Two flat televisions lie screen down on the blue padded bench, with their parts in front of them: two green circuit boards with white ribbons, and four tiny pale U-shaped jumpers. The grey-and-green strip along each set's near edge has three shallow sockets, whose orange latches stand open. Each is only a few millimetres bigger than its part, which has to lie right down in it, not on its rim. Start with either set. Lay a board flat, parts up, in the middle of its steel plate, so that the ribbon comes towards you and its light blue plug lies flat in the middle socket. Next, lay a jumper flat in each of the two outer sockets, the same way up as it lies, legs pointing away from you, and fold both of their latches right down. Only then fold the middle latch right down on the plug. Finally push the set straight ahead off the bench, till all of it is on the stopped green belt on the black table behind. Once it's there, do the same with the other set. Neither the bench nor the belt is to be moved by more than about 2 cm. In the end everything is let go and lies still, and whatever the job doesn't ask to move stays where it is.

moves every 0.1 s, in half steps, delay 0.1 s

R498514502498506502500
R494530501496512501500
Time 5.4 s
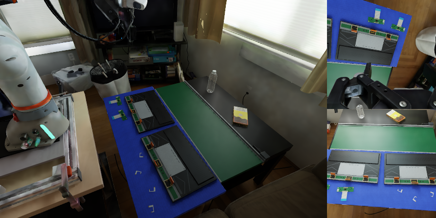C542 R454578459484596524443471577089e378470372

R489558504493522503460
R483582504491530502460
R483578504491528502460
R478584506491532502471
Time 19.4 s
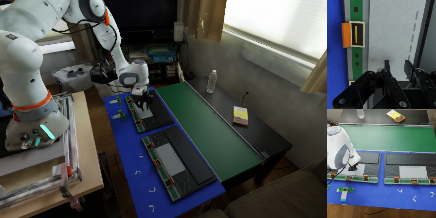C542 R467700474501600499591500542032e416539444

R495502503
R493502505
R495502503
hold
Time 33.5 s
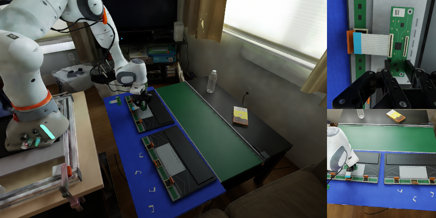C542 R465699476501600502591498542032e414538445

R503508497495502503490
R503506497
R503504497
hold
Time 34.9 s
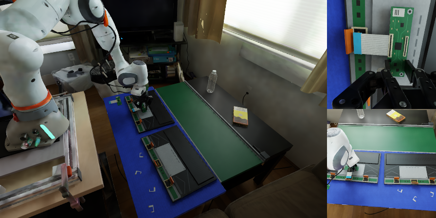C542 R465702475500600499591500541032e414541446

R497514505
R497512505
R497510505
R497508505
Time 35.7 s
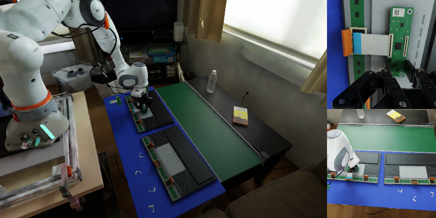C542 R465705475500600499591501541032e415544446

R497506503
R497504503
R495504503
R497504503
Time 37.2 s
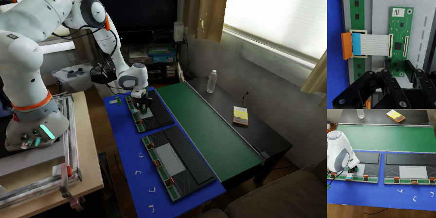C542 R465706476499600499592501540032e415545446

hold
hold
hold
hold
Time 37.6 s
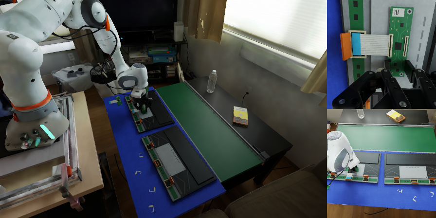C542 R465706476500600500592500539032e415545446

R502500500500500500490
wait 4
R502500500500500500514
R502500500500500500514
R500500500500500500514
R500500498500500500507
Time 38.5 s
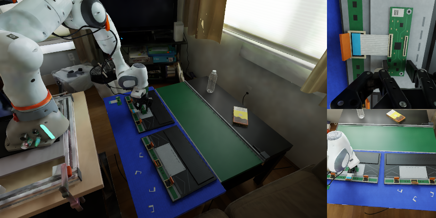C542 R465706476500600500592500539042e415545446

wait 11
R500484500
R500468500
R500440492500502500500
R498412483500506500500
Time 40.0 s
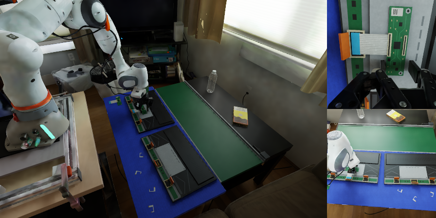C542 R466706476500600500592500539046e415544446

R492414451500510502500
R486424421500514502500
R483440398497516503500
R481456416497512503500
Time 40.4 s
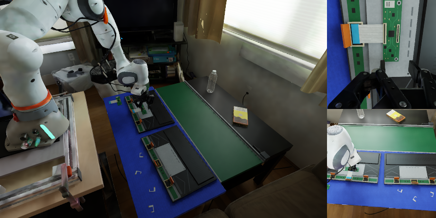C542 R468698471502600501594498534046e416537444

R479468418499512504500
R479472420502512502500
R478476411502514502500
R481476428501510504500
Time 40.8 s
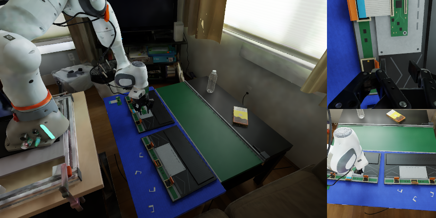C542 R467696458502600499596499528046e421532440

R483476427503512505500
R486474425503512503500
R485474417503514503500
R486476433503510503500
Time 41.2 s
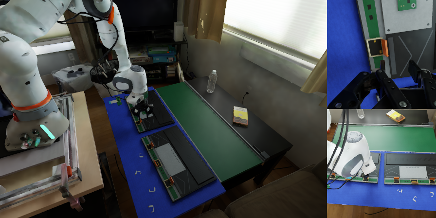C542 R467696445501600499598499521046e429530434

R487476430503512503500
R487476428502512502500
R487476417502514502500
R488476434502512502500
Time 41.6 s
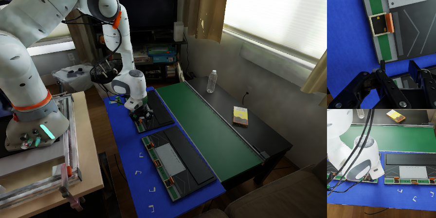C542 R467696433501600499599499515046e438529425

R488476432503512503500
R491476428503512503500
R489478418503514503500
R492482435503510503500
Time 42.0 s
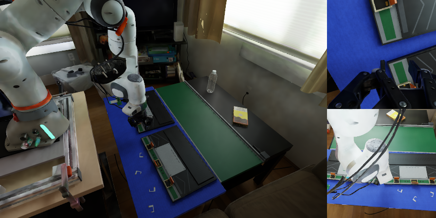C542 R467695423501600499600499509046e446529415

R492484433504510501500
R492488431502510500500
R490490422502512500500e534498399
R488494440502508500500
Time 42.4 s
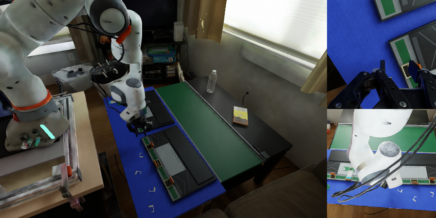C542 R467694409500600499600500500046e454529398

R489496436504510501500
R490496434504510501500
R490496424504512501500e513496413
R492494441502510500500
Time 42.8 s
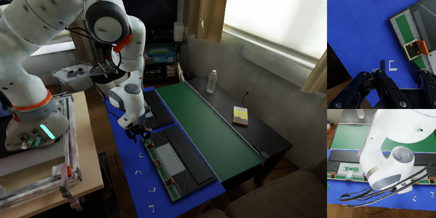C542 R467694397500600499600500495046e458529386

R491494437502512500500
R491494430502514500500
R493494421502516500500
R493494437502514500500
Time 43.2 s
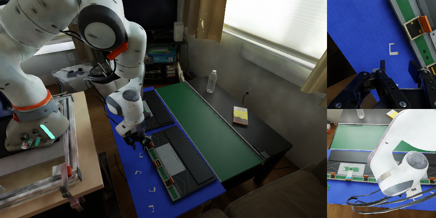C542 R467694386500600500600500490046e459529375

R494496431502516500500
R495498429502516500500
R494500433500514500500
R494516435500514500500
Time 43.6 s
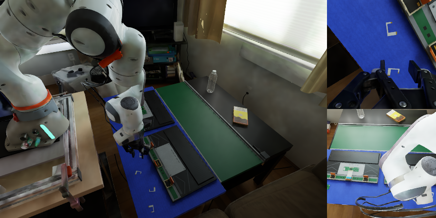C542 R467694374500600500598500482046e459530365

R494528443502512500500
R492532459502510500500
R497542475502510498500
R503546488500508498500
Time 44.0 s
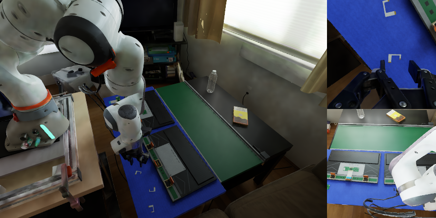C542 R465697365499600500597501477046e459532357

R504546499500508498500e509546496
R507540504500506498500
R507534504500506498500
R507530504
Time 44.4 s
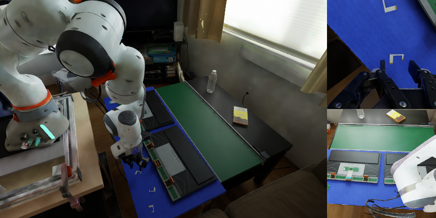C542 R465702364499600500597501474046e459537354

R508526502
R505522503
R506518501
R505514503
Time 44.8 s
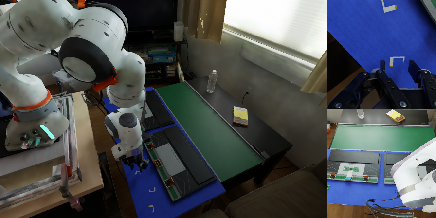C542 R465705364499600500596501474046e460540354

R505510503
R505508503
R503508503
R503508503
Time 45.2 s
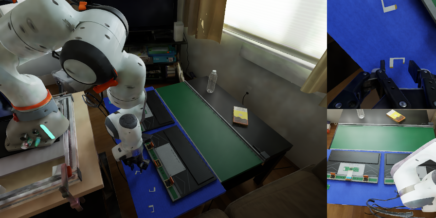C542 R466706364499600500596501473046e460541354

R502508500e504502519
R502508500e504502519
R500506502
R497504503
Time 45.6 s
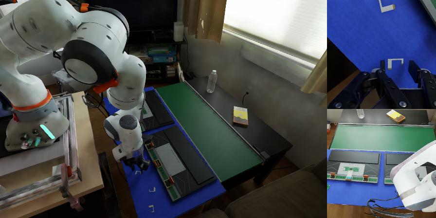C542 R466707364500600500596500473046e460542355

R497502503
R500502502
R500504502
R500504502
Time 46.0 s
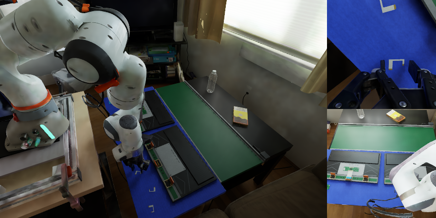C542 R466708364500600500596500473046e460542356

R500504502
hold
hold
hold
